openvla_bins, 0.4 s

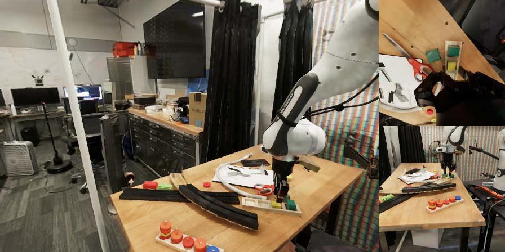R 352 279 732, 1 97 25, -23 25 -94, 40. Camera 512, -2 -97 -25

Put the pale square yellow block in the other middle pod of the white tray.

151 101 152 128 140 131 147
